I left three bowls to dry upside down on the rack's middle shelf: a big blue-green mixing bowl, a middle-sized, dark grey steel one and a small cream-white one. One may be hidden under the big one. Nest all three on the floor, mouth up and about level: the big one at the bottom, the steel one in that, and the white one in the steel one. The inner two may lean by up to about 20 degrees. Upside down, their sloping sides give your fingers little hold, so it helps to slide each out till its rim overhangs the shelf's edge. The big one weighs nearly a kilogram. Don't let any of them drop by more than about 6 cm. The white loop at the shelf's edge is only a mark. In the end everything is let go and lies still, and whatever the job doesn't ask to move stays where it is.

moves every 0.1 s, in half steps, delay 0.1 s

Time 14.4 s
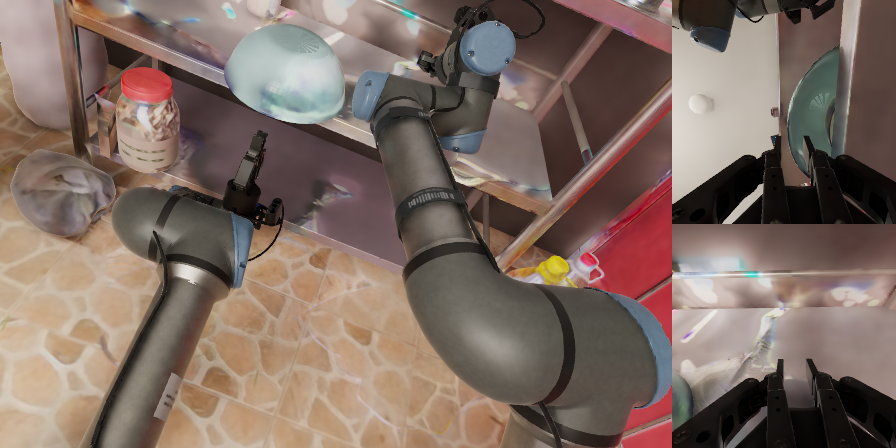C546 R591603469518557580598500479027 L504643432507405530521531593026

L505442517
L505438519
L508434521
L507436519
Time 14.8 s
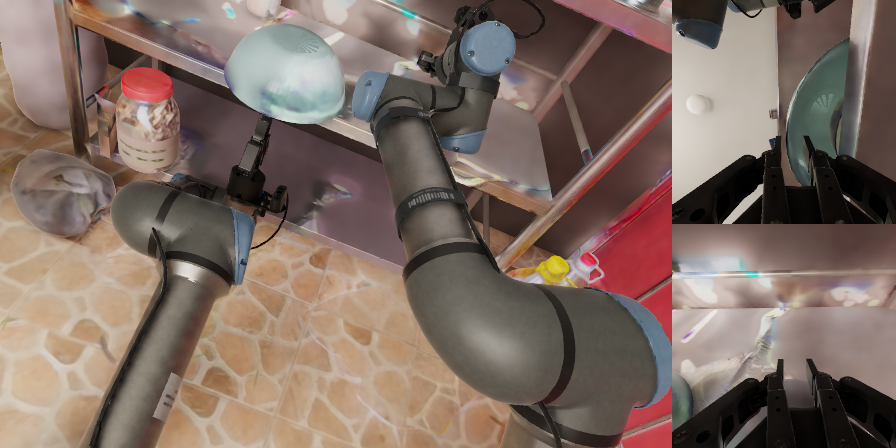C546 R591603469518557580598500479027 L505634436507405530521531593026

L505446515500500500490
L502454512500498500490
L501470508500498500479
L503480504502500500488
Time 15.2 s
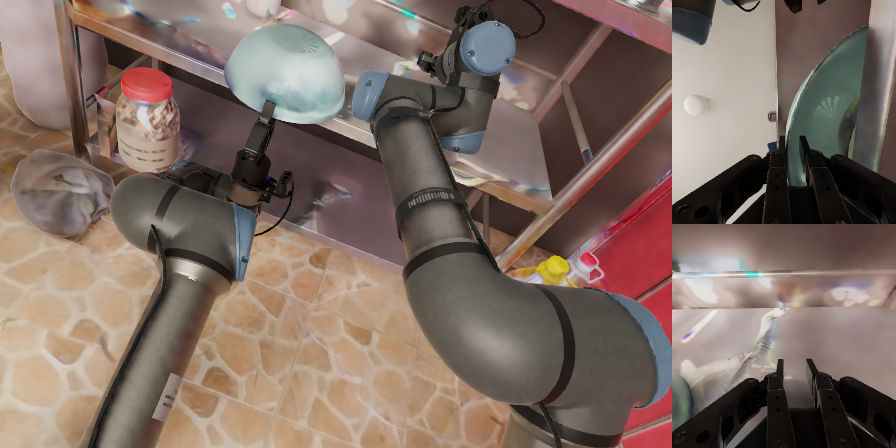C546 R591603469518557580598500479027 L506626439507405531520532593017

L502488500502500500483
L502490500502500500490
L500494500500500500490
L500494500500500500490
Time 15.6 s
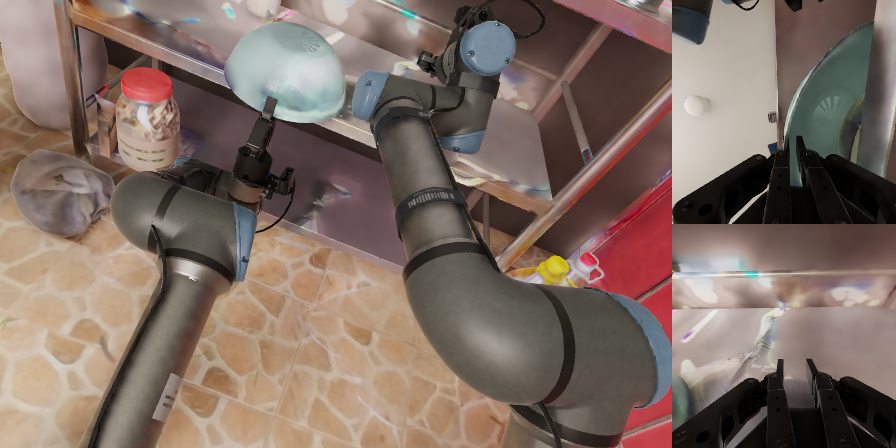C546 R591603469518557580598500479027 L506624439507405530520531593010

L500496498
L500492498
L500492498
L500494498
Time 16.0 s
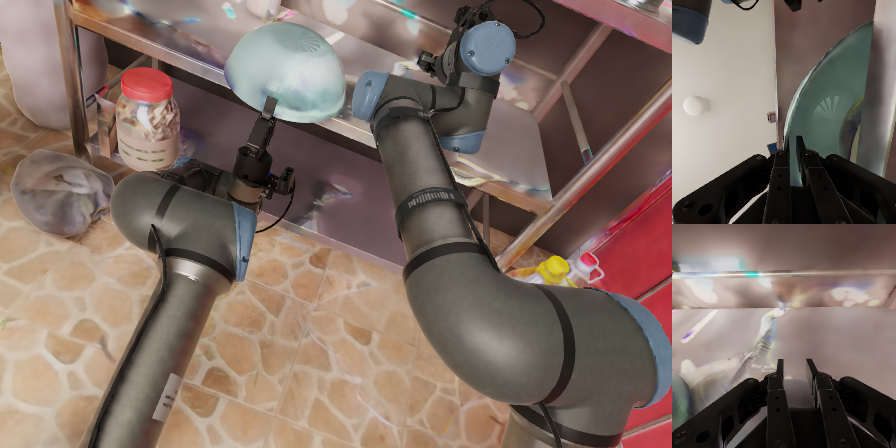C546 R591603469518557580598500479027 L506624439507405531520531593010

hold
hold
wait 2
L499500494
L496500489
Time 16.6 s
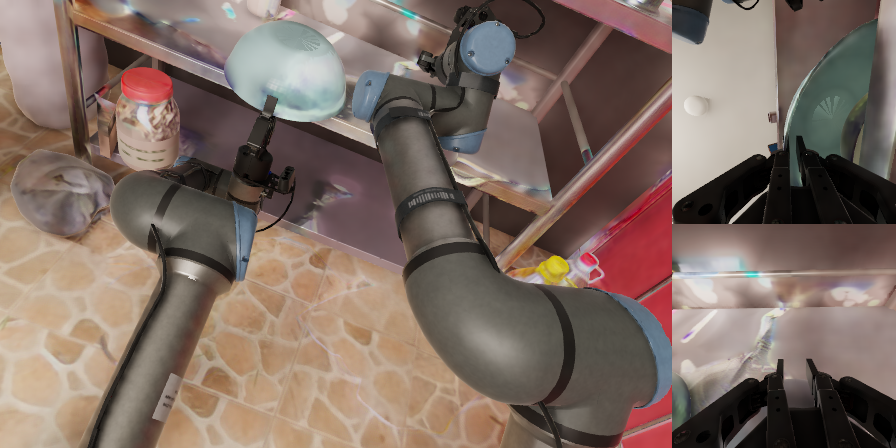C546 R591603469518557580598500479027 L506623439507405530520531593010

L494498475
L492498467
L490490457
L490484453
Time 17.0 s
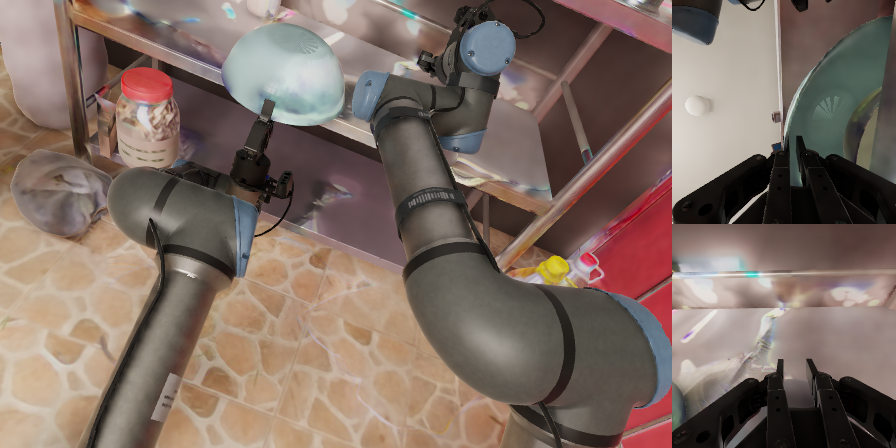C546 R591603469518557580598500479027 L506623435507405530520531593010

L490464453
L491452459
L491430463
L491420463
